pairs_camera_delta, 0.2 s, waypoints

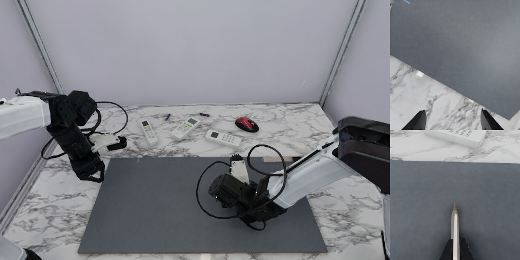R 121 172 767, -3 -9 100, 100 -4 3, 7. L -275 116 689, 15 69 71, 54 55 -64, 55. Camera 656, -1 -76 -65

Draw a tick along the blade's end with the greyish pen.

R: position x=+10 y=-15 z=-13 grip=+20 | L: position x=-1 y=+0 z=+1 rotation rx=+0.0 ry=+0.2 rz=+0.1 grip=+1
